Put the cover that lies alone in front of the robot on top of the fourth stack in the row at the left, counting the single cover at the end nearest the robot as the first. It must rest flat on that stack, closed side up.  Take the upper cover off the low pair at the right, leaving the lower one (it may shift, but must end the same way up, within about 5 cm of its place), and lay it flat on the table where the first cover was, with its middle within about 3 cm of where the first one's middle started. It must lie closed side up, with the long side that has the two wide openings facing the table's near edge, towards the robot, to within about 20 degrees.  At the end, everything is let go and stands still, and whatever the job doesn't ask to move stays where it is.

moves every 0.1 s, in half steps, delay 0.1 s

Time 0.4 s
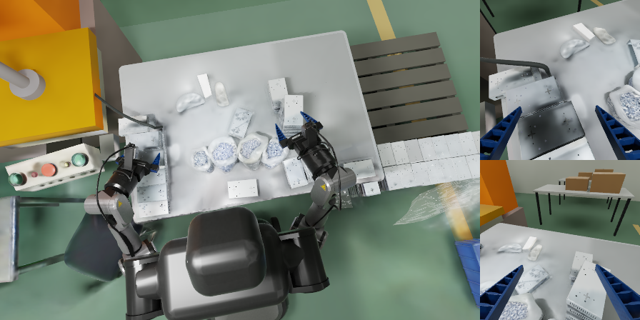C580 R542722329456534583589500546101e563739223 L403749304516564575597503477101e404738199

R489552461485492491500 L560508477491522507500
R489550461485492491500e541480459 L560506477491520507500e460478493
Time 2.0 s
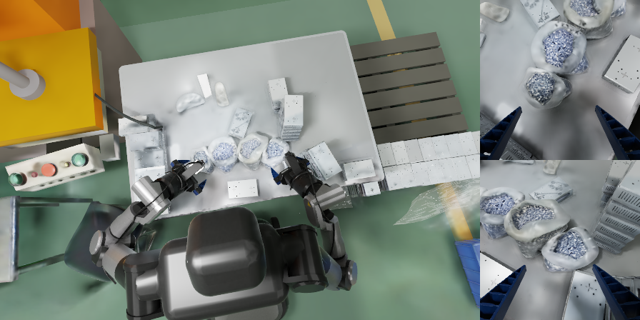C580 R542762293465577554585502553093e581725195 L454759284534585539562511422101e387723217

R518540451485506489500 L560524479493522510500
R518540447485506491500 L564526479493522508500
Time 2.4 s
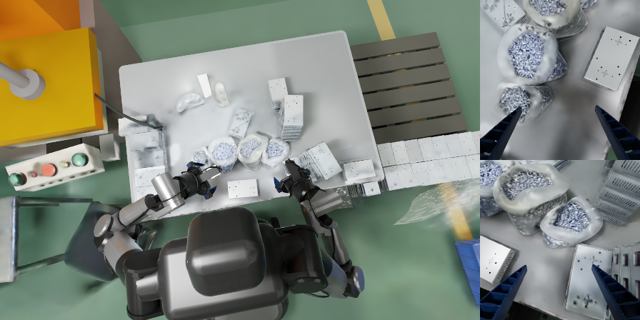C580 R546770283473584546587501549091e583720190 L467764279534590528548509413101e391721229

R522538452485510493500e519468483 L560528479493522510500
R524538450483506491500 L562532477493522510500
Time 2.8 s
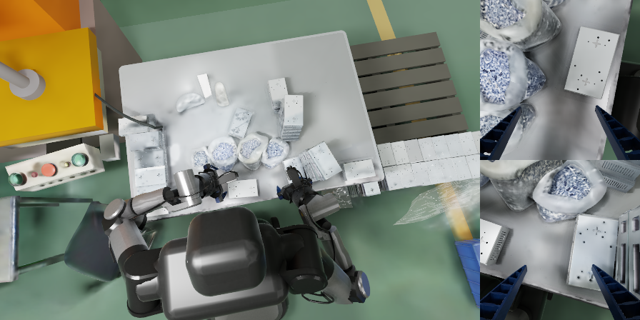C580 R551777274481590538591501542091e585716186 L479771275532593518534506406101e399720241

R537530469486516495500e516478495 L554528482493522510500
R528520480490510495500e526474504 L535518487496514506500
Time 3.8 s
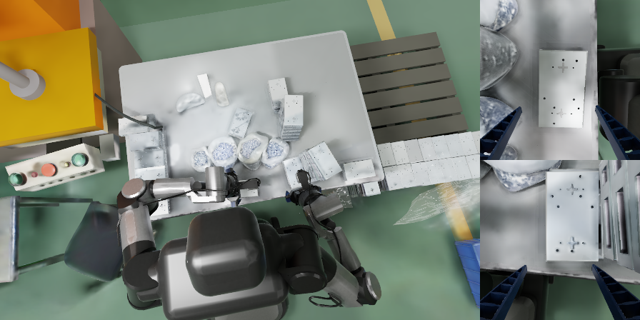C580 R563785267491595530596500528091e590710186 L496779268527596504514500401101e414711257

R506504496498504500500e515484507 L504506498500504504500
R508504497e519482510 L510504495498504502500e515472519
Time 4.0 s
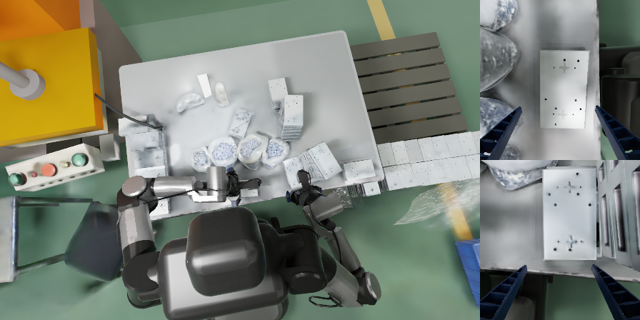C580 R564785267492595530597500526091e590709187 L496779269526596504513501401101e415709259

R510504495496500500500 L510504495498504502500e514466523
R506504496
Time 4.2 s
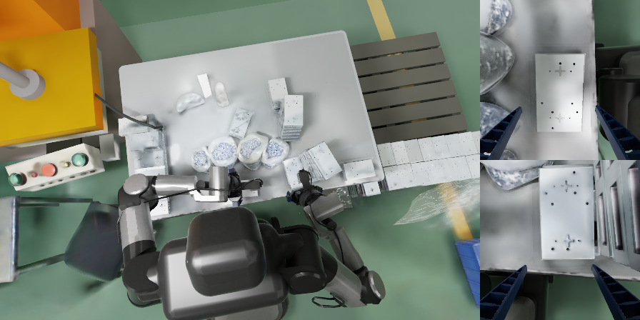C580 R564786266492595529597500525091e592708187 L498780268526596503511500401101e416707260

R504500500
hold
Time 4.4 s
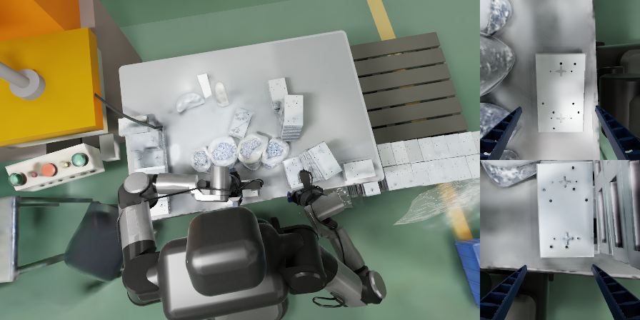C580 R565786266492596528597500525091e592707188 L498780268525597503511500401101e417705261

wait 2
R504512506 L504520498
R507522509502502500500 L506534496500502500500
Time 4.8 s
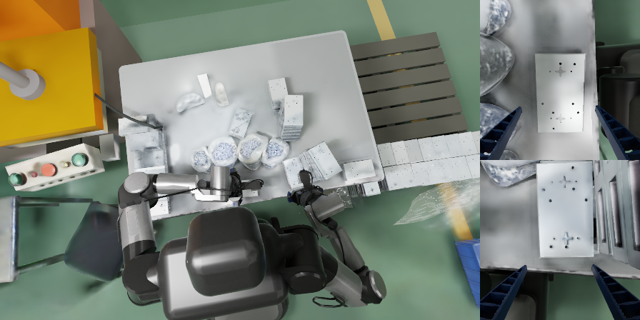C580 R565786266492596528597500525091e592707188 L498781268525597503511500401101e417705261

R507520509 L505532492
R504518506 L504526496e510498503
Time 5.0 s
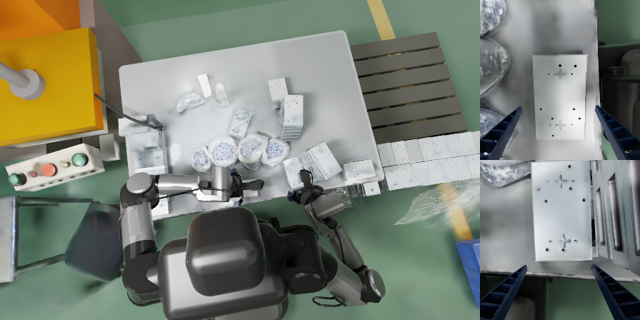C580 R566788267493596529597500524091e592708188 L499784268525597503510500401101e418707261

R503518510 L506524498e510494505
R503518508 L502520500
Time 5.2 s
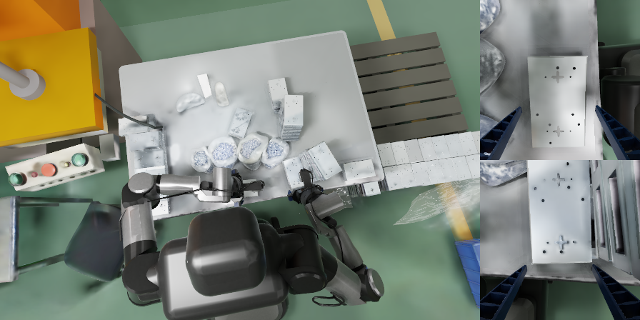C580 R567790268493596529597500524091e592709189 L499787267526597502510500400101e419707261

R502512506 L502512500
R500506506 L502510500
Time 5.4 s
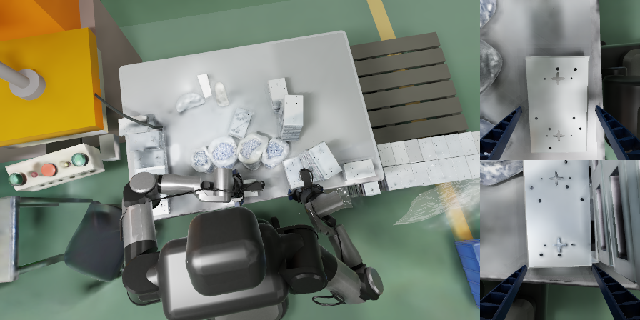C580 R567792269493595529597500524091e592710189 L500788267525597502510500400101e420707261

R497504508 L502512500
R497504508 L502514498
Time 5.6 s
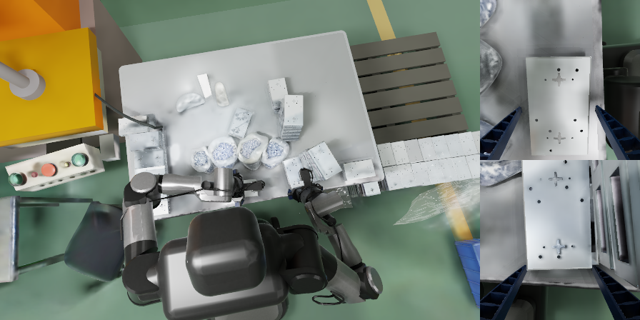C580 R567792269493595529597500524091e592710190 L500789267525597502510500400101e420707261

R498504506 L502512498
R498504506 L502512498
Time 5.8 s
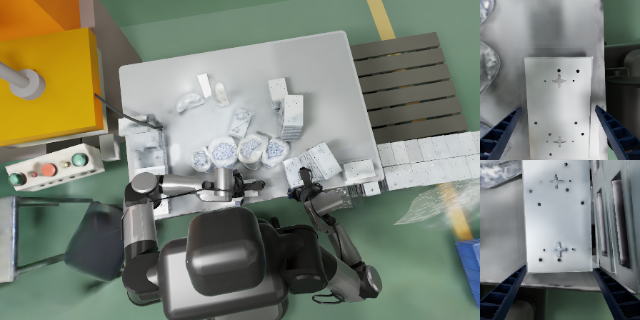C580 R567792270492595529597500524091e592711191 L500790267525597502510500400101e420708261

R500504504 L502510498
Re506496506 L500506498
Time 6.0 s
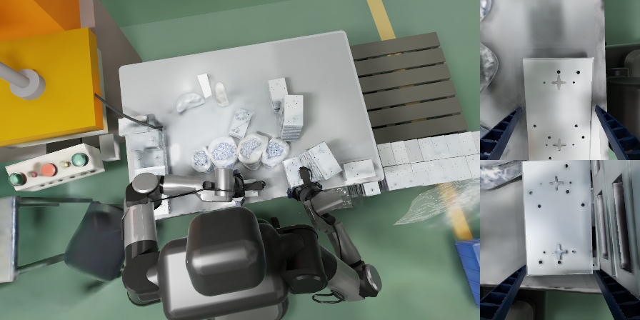C580 R567793270492595529597500524091e592711191 L500791267525597502510500400101e421708261

Re506496504
hold
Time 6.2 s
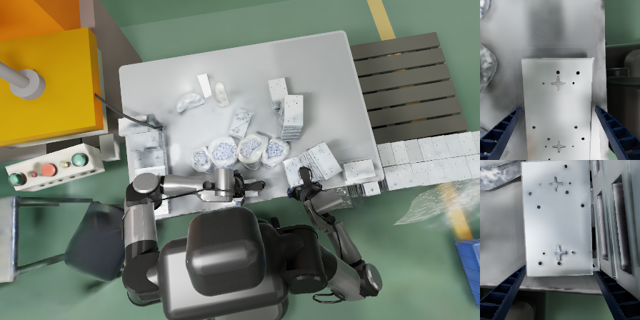C580 R567793271492595529597500524091e592711192 L500792267525597502510500400101e421708261

hold
hold
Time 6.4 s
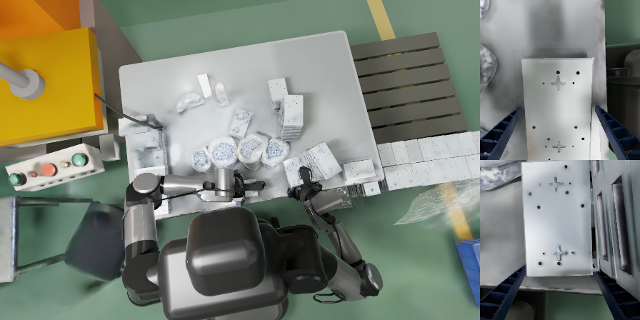C580 R567793271492595529597500524091e592711192 L500792267525597502510500400101e421708261

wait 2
R500500500500500498460 L500500500500502500460
R500500500500500498460 L500500500500502500460
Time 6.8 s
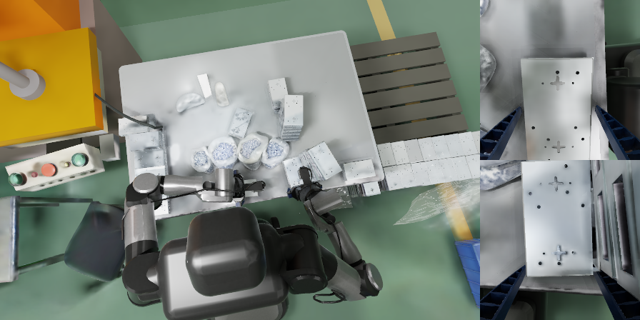C580 R567793271493595529597500524085e592711192 L500792267525597502509500400094e421709260

R496500500500500500460 L500500500500500500460
R498500500500500500460 L500500500500500500460
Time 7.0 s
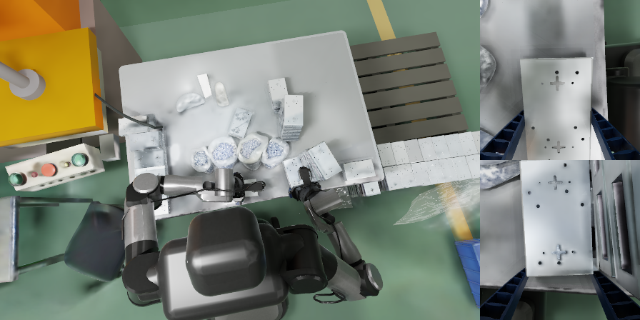C580 R567793271493595529597500524080e592711192 L500792267525597502509500400079e421709260

R498500500500500500460 L500500500500500500460
L500500500500500500460
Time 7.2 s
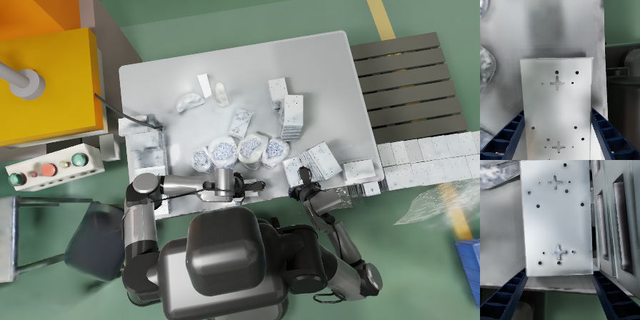C580 R567793271493595529597500524080e592711192 L500792267525597502509500400079e421709260

R501496492 L498484500
R503492486 L498468500
